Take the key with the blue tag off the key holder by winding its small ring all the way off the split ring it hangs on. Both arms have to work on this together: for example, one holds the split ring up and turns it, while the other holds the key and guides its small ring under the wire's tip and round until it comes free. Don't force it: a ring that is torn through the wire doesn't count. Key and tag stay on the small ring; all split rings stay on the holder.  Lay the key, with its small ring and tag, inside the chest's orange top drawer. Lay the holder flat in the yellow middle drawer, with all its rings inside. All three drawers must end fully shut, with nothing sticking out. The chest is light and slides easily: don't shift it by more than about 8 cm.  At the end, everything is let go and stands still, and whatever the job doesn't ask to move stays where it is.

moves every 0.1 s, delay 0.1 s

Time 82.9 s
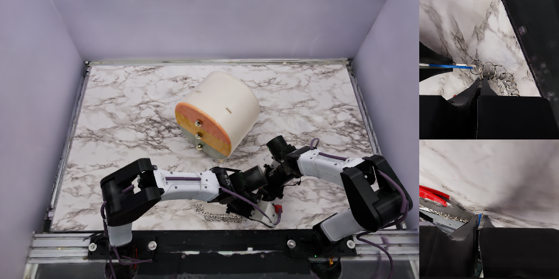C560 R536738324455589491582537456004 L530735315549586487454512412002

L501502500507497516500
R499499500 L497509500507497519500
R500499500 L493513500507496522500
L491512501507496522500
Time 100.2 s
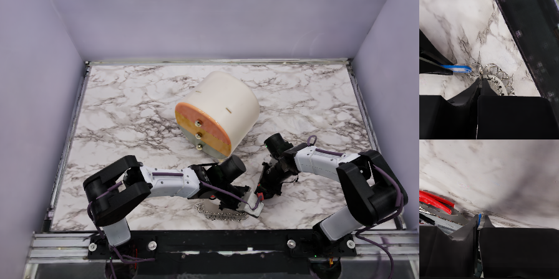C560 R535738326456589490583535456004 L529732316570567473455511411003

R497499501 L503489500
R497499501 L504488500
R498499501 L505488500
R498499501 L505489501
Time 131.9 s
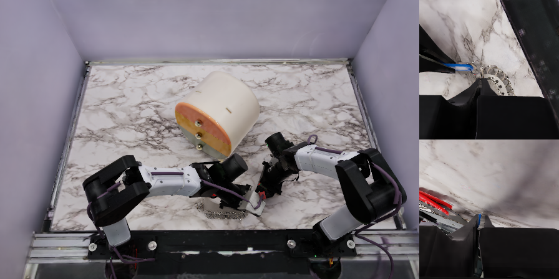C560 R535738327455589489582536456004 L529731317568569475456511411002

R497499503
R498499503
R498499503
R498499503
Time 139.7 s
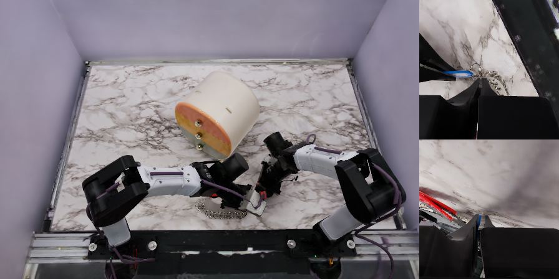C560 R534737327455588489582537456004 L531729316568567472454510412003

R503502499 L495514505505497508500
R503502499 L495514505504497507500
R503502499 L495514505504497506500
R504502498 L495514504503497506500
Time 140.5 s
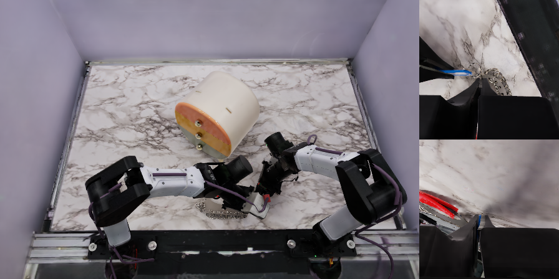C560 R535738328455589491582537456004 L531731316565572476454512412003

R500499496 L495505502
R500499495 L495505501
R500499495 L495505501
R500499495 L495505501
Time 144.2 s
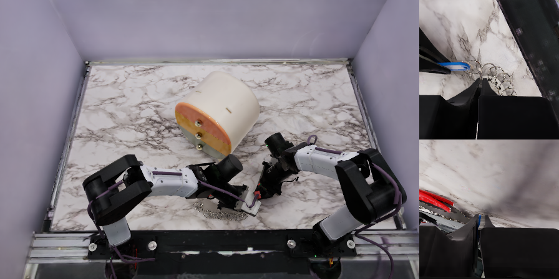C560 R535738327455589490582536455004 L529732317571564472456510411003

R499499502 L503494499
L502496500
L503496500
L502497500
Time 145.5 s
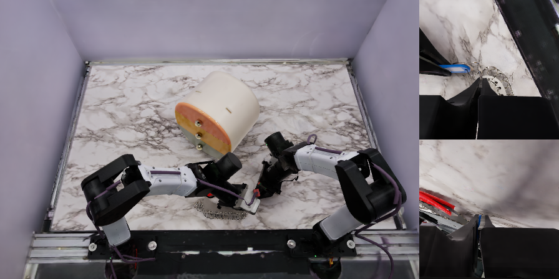C560 R535738328455589490582537455004 L529731317572563470455510411003

L502499501
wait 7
L501499501500500498500
R500500501 L501499501500500497500
L501499501499500495500
L500499500498500493500
L499500499496501491500
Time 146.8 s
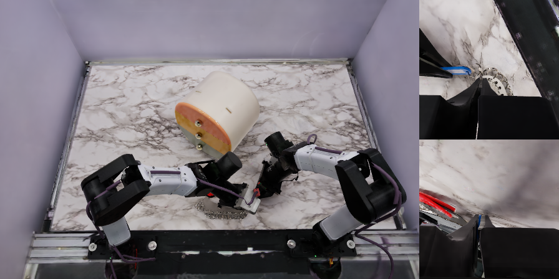C560 R535738328455589490582536455004 L529730317573561470455510411003

R500500501 L499500498496501491500
L499500498495501491500
L499500497495501491500
R499501499 L499500497494501491500
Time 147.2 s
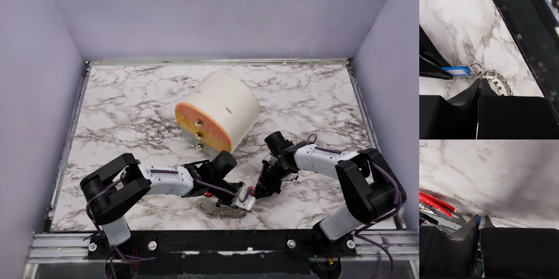C560 R535738328455589491582537456004 L529730317577554468455512412003

R500501499 L500500496494501490500
R500502499 L500500496494501492500
R501502500 L501501496494501493500
R501502499 L501502496495501495500
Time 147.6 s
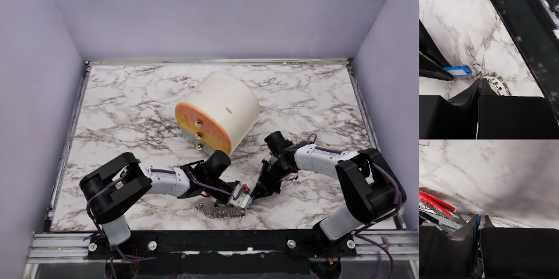C560 R534737328455589491582537456004 L528730318581548466455513411003

R501502499 L501502496496501496500
L501502496497501497500
L500504497497500499500
L499504497
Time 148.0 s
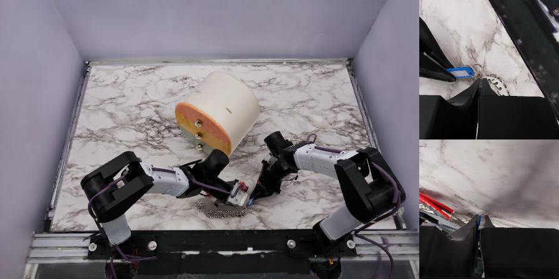C560 R534738328455589490582537455004 L529729318583544465456512411003

L499503497
L499502497
L499502498
L499502498
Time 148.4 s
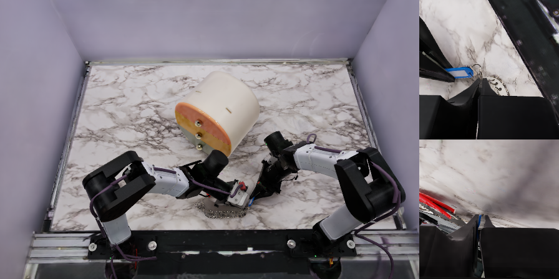C560 R534738328455589490582537456004 L529730318583543465456512411003

L499502498
L499501498
L499501498
L499501498
L499501498
L499501499
L499501498
L499501499
L499501499
L499501499
L499501499
L499501499
L499501499
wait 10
L500501500
R500500500501500501500 L500502500501500501500
R500500499502500503500 L500503499502500502500
R500499499503500504500 L500504499502500503500
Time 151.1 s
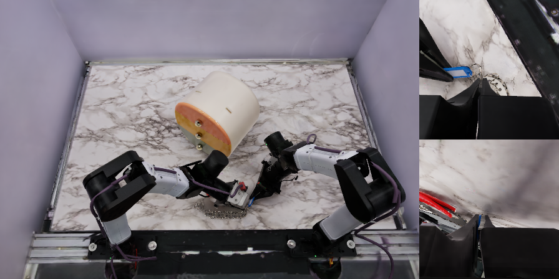C560 R534738328454588490582537456004 L528730317583543464456510411003

R501498499504500505500 L500504500503499504500
R501496501505500505500 L501505502504498504500
R501496502505500506500 L500506504504497505500
R501496503505500506500 L500507505505497505500
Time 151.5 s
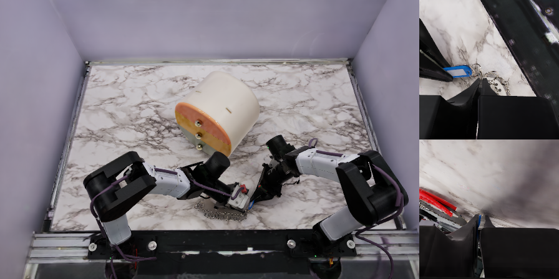C560 R534739326451587491580540456004 L528731315581545462454509412003

R500495503505500507500 L500507506505496506500
R500495503505499507500 L500507507506496506500
R500494503506499507500 L499508507505496506500
R500493503506499508500 L499508508505496504500
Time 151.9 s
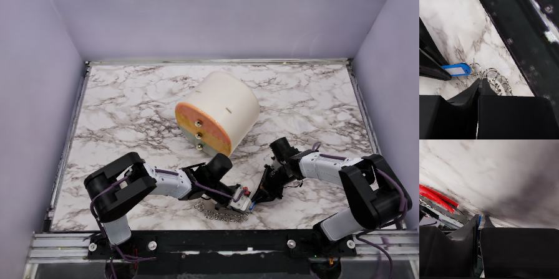C560 R535739325447585493578545456004 L529732314579548463453509412003

R499493502506499508500 L499507508504496504500
R499493502505499508500 L499508508504496503500
R498493502504499506500 L499508508504496503500
R498493502504498506500 L499508508504496503500
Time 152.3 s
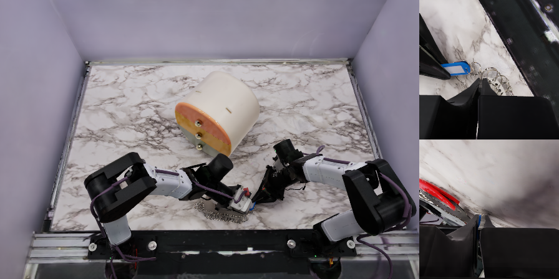C560 R535738325443582497575550457004 L529732314579548463453509412003

R498494502503498504500 L499508509504496503500
R499494502503498504500 L499508509504496503500
R499495502502499503500 L499507508503496503500
R499495501502499503500 L499506507503497503500
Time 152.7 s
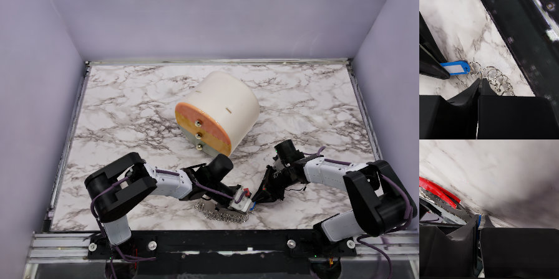C560 R535738325442581498575552459004 L529733315579550464454510412003

R499495500501499503500 L499504505502497502500
R498496499 L499503504
R498497498 L499502503
R499498498 L499502501
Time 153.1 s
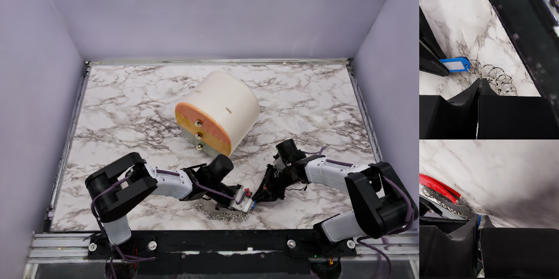C560 R535737326441581500574554460004 L529733316579551467455511411003

R499498498 L499501501
R499498498
R499499498
R499499498
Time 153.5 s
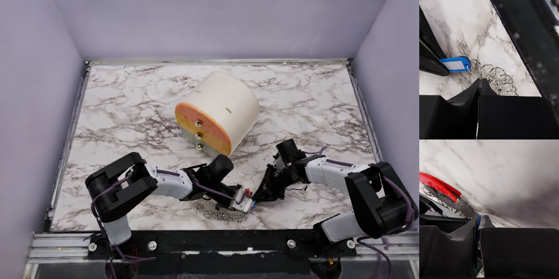C560 R535737326440580500574555460004 L529734316579552467455511411003

R499499498
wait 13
R499500500
R497501500 L500501500
R497501500 L500501500500500500514
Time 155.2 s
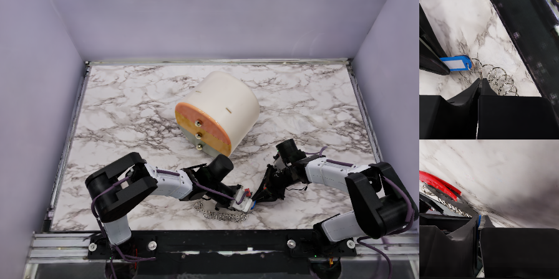C560 R535737326440580499573555460004 L528734316579552467455511411003

R498501500 L500501500500500500512
R498501500 L501500501502500502509
R498501500 L503498502504500503500
R498501500 L503498502506499507500
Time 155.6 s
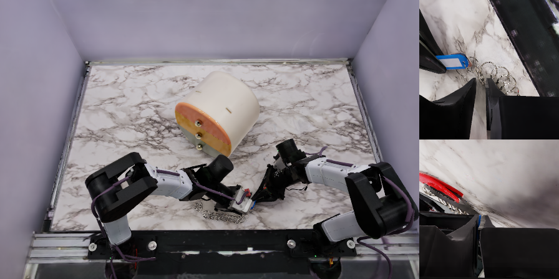C560 R535737326440580499573554459004 L528734316578553467455509411015

R498501500 L503498502508499511500
R498501500 L503498503510499514500
L502498504511498516500
L501498505512498516500
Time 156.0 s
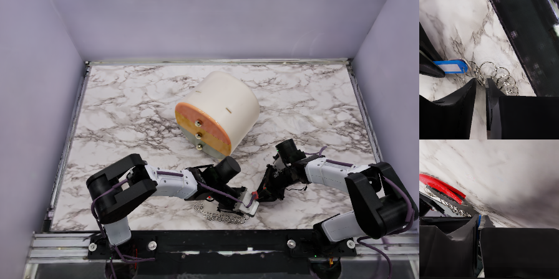C560 R535737326440580499573555459004 L529735315572562469456507411015

L501497506513499516500
L502497507513499516500
L504496508513500515500
L506496510513499515500
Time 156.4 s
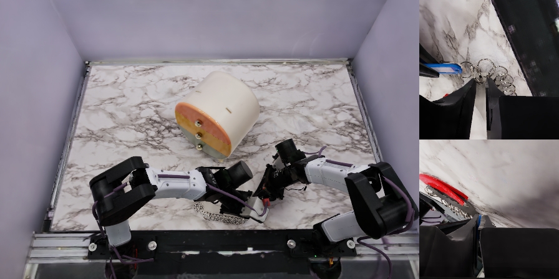C560 R534737326439580499573555460004 L528736314559577476456506410015

L506495509513500514500
L507495509513500514500
L507495509513499514500
L507494509513499513500
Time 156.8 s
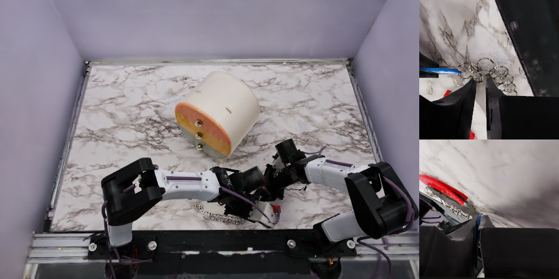C560 R534737326440580500573555460004 L528737314544588484455506411015

L508494509513499513500
L508494509512498513500
L508494508512498513500
L508494508512498513500
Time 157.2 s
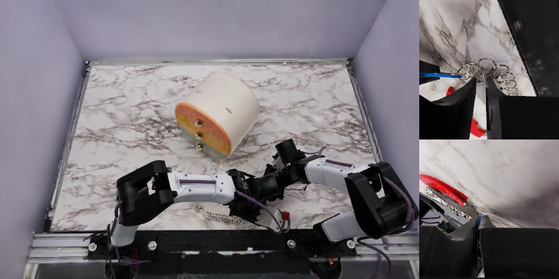C560 R534737326440580500573555460004 L529737314528596493454507412015

L508494508511498512500
L508494507510498510500
L507493507508498507500
L507493506507499504500
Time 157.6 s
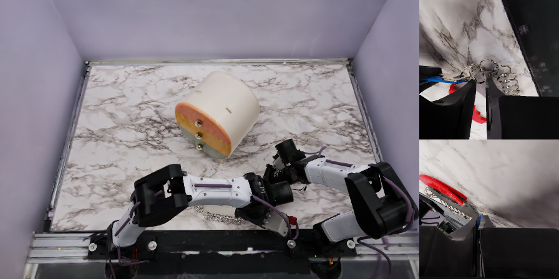C560 R534737326440580500573555460004 L529738315513599502454508412015

L508493506506499502500
L509493505505500500500
L511492505504500498500
L511492505503500496500
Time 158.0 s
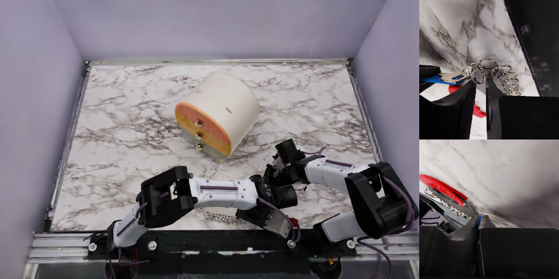C560 R534737326440580500573555460004 L529738315507600505454508412015

L513492505503500496500
L514492505503500495500
L513493505502501495500
L508496503501501497500
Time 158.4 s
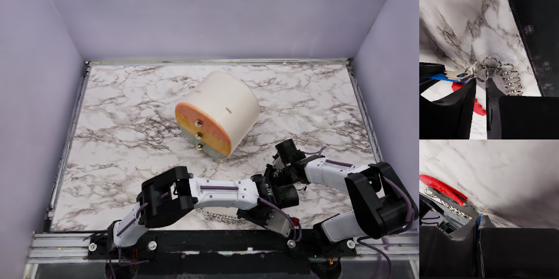C560 R534737326440580500573555460004 L530737316508599506454509412015

L505498502
L505498502
L505499502
L504499501
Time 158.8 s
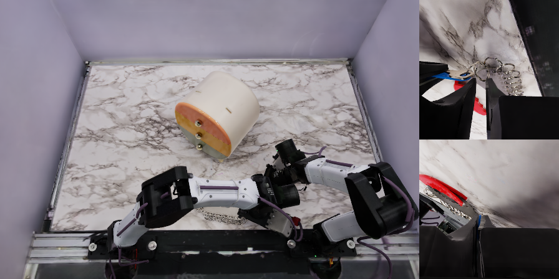C560 R534737326440580500573555460004 L530736316509599507454510412015

L503500501
hold
hold
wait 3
R502499500 L502501500
